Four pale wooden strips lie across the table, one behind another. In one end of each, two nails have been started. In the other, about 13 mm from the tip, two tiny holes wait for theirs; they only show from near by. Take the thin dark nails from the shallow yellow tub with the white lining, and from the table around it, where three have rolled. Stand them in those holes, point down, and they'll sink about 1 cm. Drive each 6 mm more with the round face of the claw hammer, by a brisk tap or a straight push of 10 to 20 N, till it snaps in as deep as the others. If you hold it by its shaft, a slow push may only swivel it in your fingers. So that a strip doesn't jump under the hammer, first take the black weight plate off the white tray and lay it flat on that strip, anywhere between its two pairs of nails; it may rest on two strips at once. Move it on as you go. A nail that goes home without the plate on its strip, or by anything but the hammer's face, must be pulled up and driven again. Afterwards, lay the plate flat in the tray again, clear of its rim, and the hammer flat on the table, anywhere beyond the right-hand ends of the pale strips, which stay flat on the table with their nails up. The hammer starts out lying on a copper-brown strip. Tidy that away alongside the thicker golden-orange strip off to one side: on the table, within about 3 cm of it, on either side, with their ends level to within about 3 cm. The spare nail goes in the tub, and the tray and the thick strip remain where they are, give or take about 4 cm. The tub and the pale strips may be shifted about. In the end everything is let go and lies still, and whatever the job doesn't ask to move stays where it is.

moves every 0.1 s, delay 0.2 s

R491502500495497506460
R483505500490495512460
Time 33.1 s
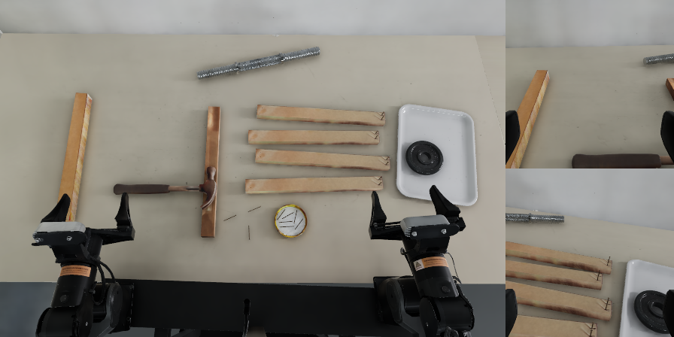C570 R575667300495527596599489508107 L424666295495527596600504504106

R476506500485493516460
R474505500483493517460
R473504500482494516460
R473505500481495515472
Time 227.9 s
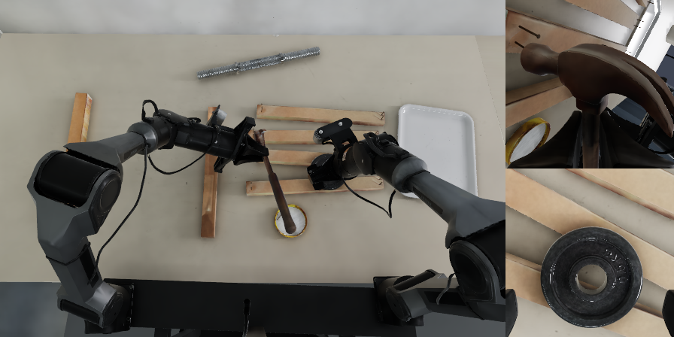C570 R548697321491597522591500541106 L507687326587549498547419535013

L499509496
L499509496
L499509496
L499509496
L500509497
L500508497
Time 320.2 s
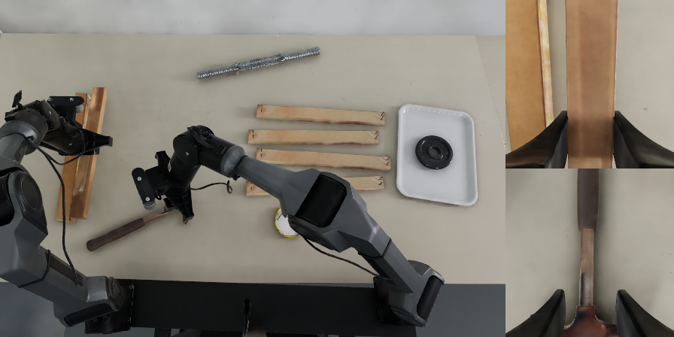C570 R449698301458588477454501589037 L400700334500599517600500502030

R496505494 L498498506
R496504494 L499498506
R496504494 L499498505
R497504495 L499498504
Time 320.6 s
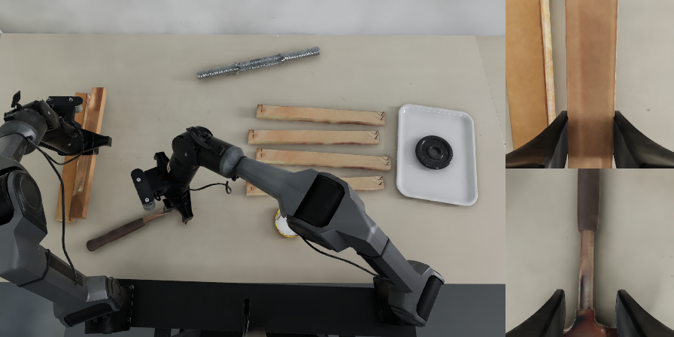C570 R449699301458588476453502588037 L399700335500599517600500502030

R498502497 L499499503
R499501499
hold
hold
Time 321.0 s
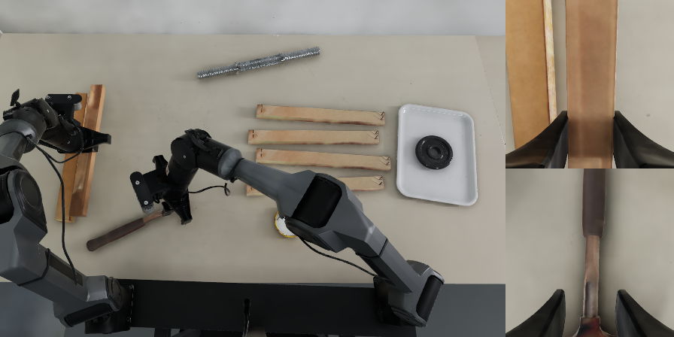C570 R448700299458587475452503588037 L399700336500598518600500503030

hold
R498509500501502501500 L500507499501499499490
R496517499 L500513499
R496521498500503500500 L500515499
R498521496 L501517497
R499519496 L501516496
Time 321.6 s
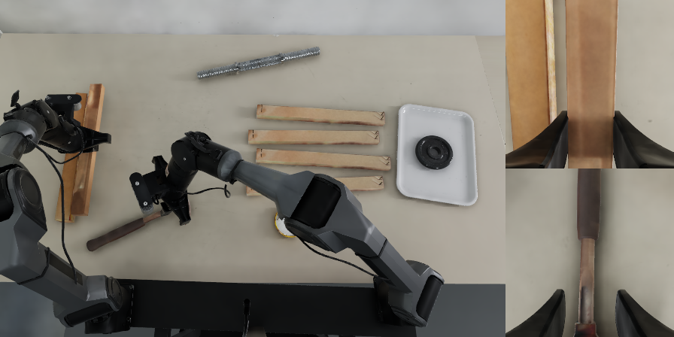C570 R447703299456587477454500589037 L399702337500598520600499504030

R500516497 L501514496
R500514497 L502513496
R501512498 L502511496
R501512498 L502511496
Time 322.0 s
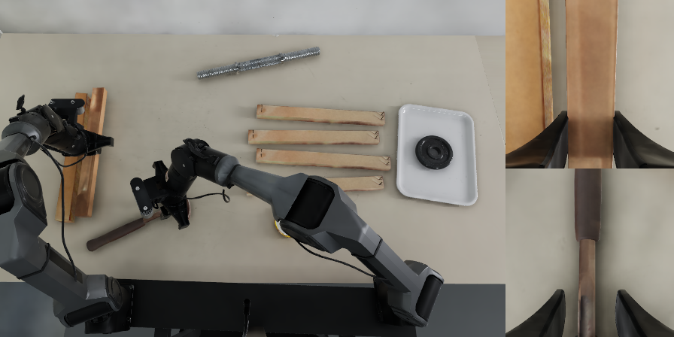C570 R446707298456587477455501589037 L398706336500598520600499504030

R500511497 L502511496
R501509498 L502509496
R501507498 L502507496
R501505499 L502506496
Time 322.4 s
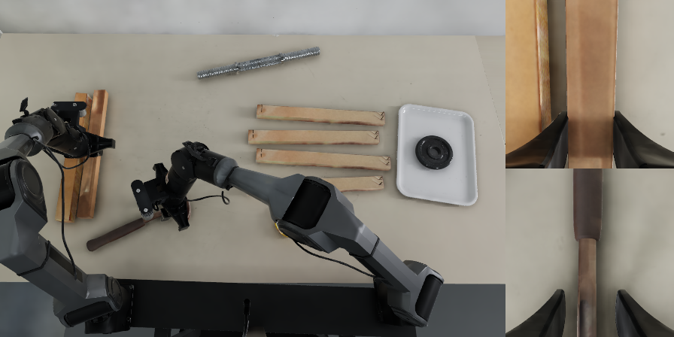C570 R445710298456587477455501589037 L398709336500598520600499504030

R502504499 L502505496
R502503499 L502504496
R502503499 L502503496
R502503499 L503503496
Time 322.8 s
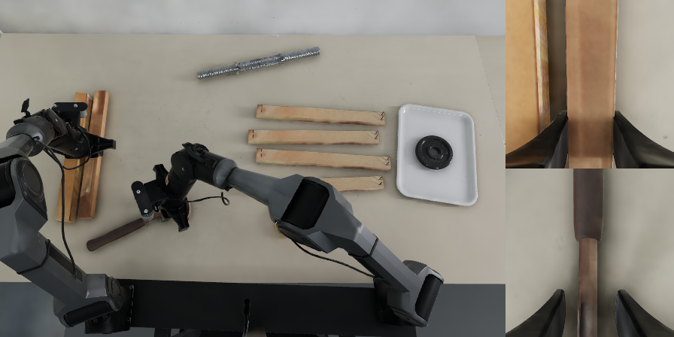C570 R445710298456587477455501589037 L398709337500598520600499504030

R502503499 L502503496
R502503499 L502502498
R502503499
R502502499
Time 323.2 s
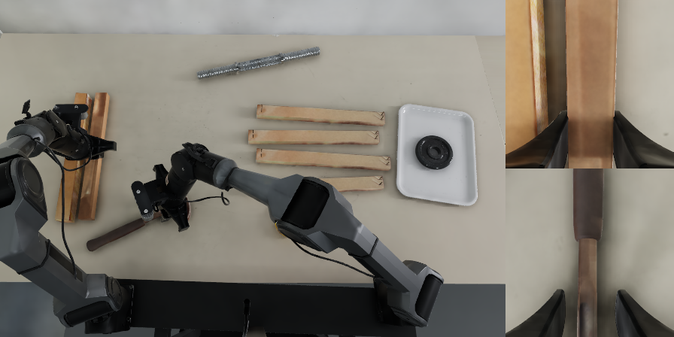C570 R445711298456587477455501589037 L399710335501598519600499504030

hold
hold
hold
hold
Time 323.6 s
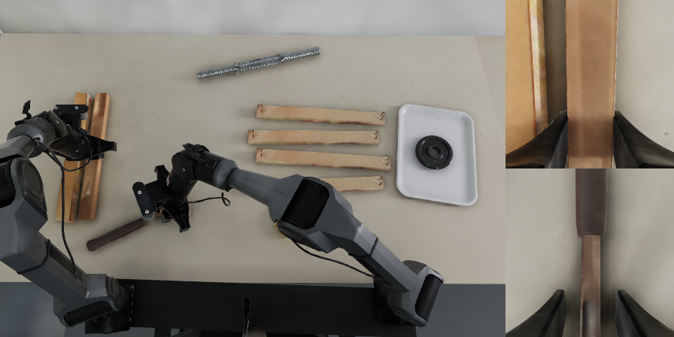C570 R446711298457587476455502589037 L399710335501598519600499504030

R499499500500500500464 L500501500
R499499500500500500464 L500503500
R500499500500500500479 L500502500500500500514
R500498501500500500488 L500502500500500500509
R500493500500500500488 L500501499500500500505
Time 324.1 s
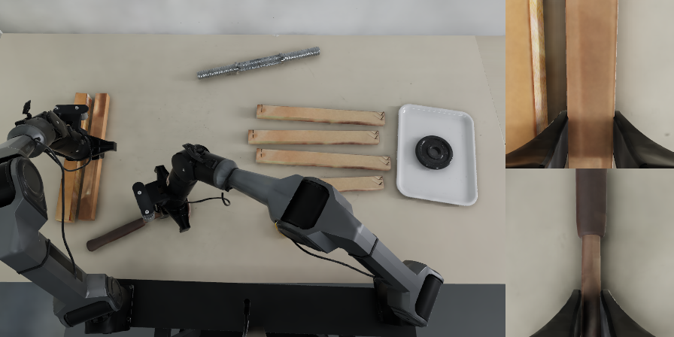C570 R446711298457587476455502589014 L399710336501598519600499504032

R500488500500500500488 L500500499
R500477500 L501491498
R499466501 L501483498
R510453507501503501490 L501468497
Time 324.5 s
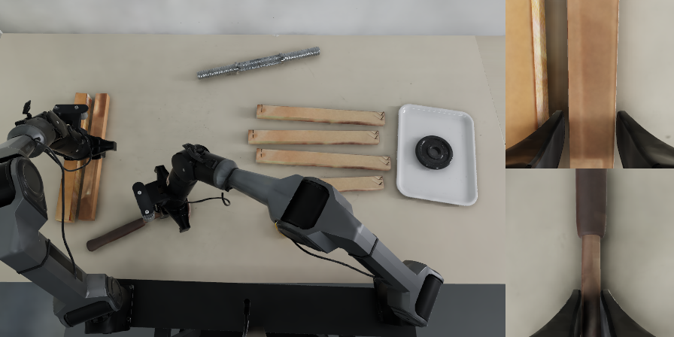C570 R446711297457587476455503589014 L398710336500598520600499504038

R520441513502507503490 L500457497
R527445519502513504490 L494456492502500502500
R533456527502519504490 L488460488505500503500
R528470527503519504490 L486470487506500503500
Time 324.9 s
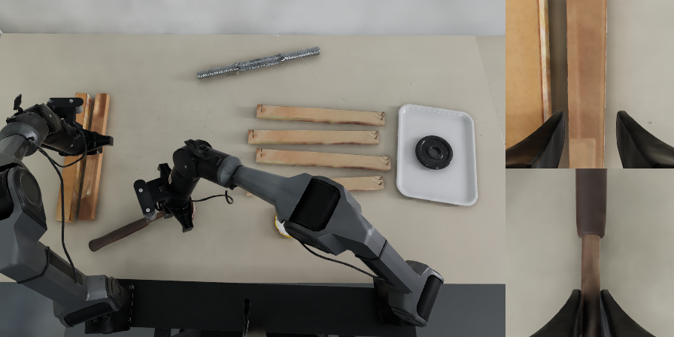C570 R452701297459588476459505591014 L399699335501598521600498504038

R528475528503520504490 L483475483506501504500
R529475527503520505490 L483476481507501504500
R524474525503518505490 L485479483506500503500
R526473527503519506490 L490486491505500502500
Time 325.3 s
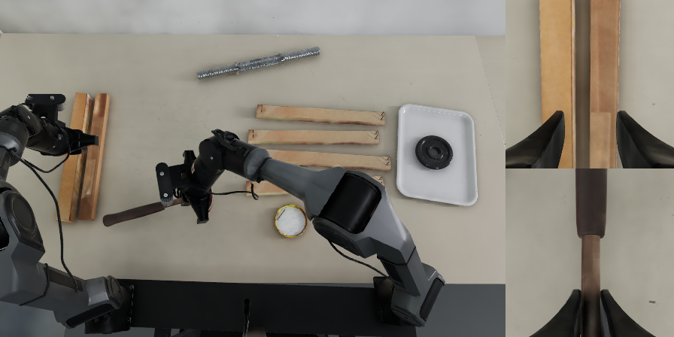C570 R464698303457589486478505597014 L394690331497596528600502504038

R528473528503521506490 L496493496
R525475525503519505490 L499497498
R526476527504520505490 L499498498
R529476529504521505490 L499498499
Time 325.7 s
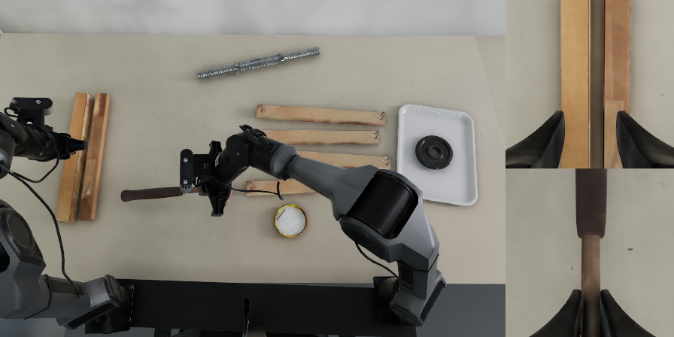C570 R474695309454589495497504600014 L392687329495595532600504504038

R527477527504518504490 L499498499
R529478529504519504490
R531478530505520504490
R528479527505518504490
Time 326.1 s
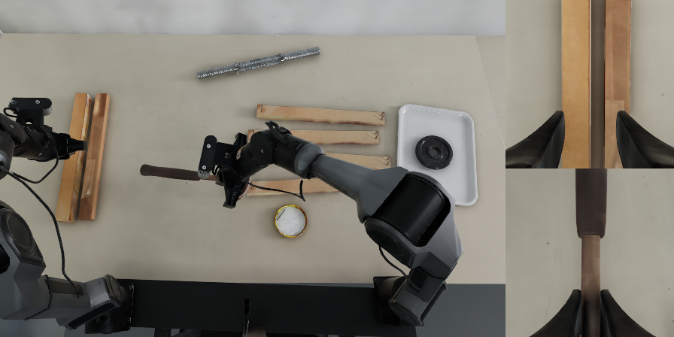C570 R484692315454589504517504598014 L391686329495594532600504504038

R530480529505519504490
R532480530505520504490
R529480528505518503490
R531480530506519503490
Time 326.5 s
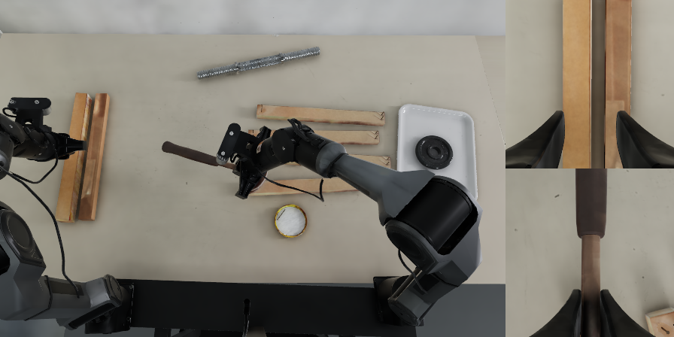C570 R494691321455588513536504593014 L391686329495594533600504504038

R533481531506520503490
R530482529506518503490
R532482530506519503490
R534482531506520503490
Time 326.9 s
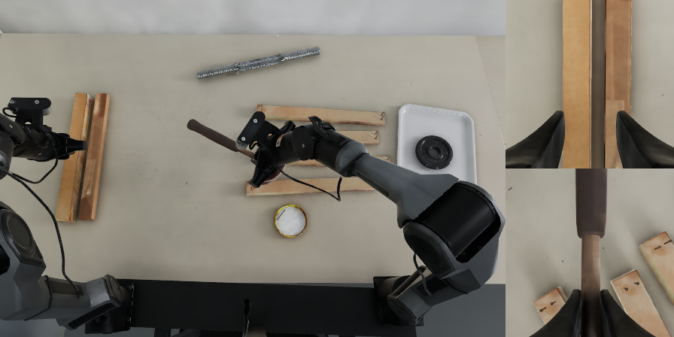C570 R505690327459589523554503584014 L391686329495594533600504504038

R531482529506518503490
R532482531506519503490
R534482532507520502490
R531482529507518502490
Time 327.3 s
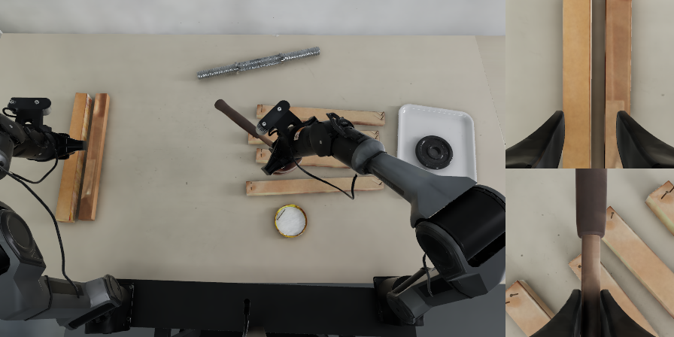C570 R515689333465589530569503572014 L391686329495594533600504504038

R533483530507519502490
R535483532507519502490
R532483530507517502490
R534483531507518502490
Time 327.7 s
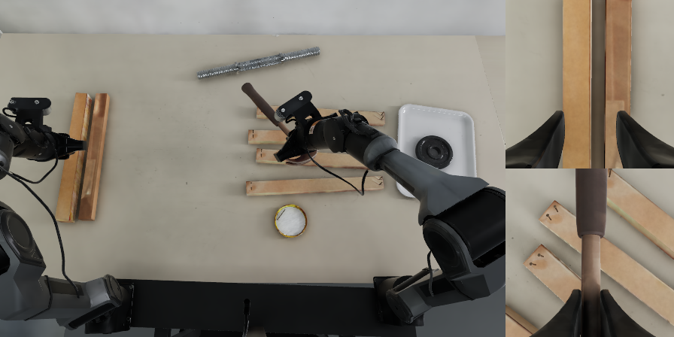C570 R526689339472589537582502557014 L391686329495594533600504504038

R535484532507519502490
R532484531507517502490
R533484533508518501490
R535485535508519501490
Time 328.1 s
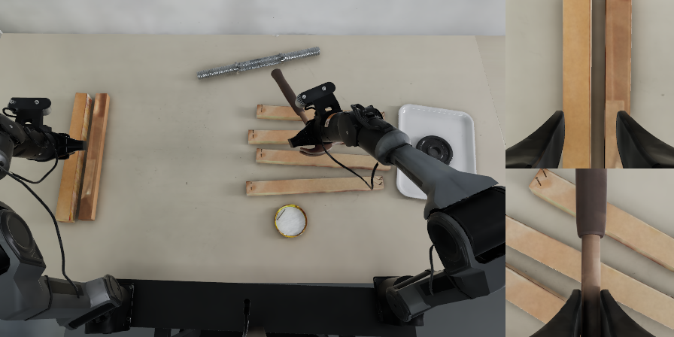C570 R537689345481589542592502539014 L391686329495594533600504504038

R531485534508517501490
R533485535508518501490
R535485536508518501490
R532484534508517501490
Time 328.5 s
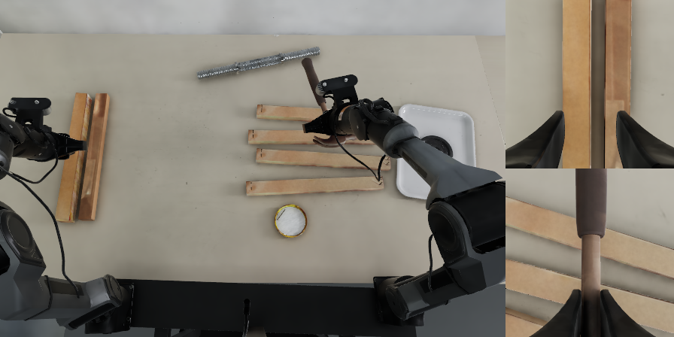C570 R548690351491589545598500521014 L391686329495594533600504504038

R534485535508517501490
R536486535507518500490
R534487532507517500490
R536488532506517500490
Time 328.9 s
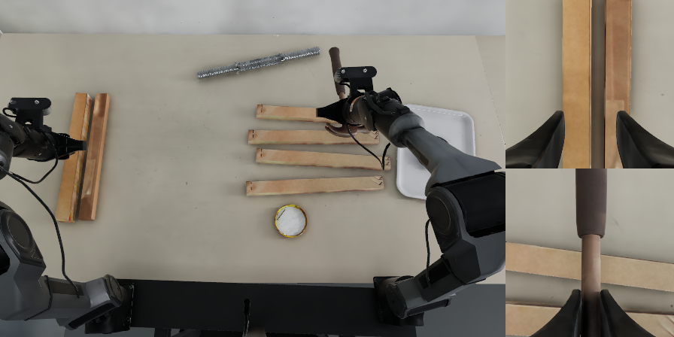C570 R558691359500588548600500501014 L391686329495594533600504504038

R538488532506518499490
R535488530506517499490
R537488530506517499490
R539488531506518499490
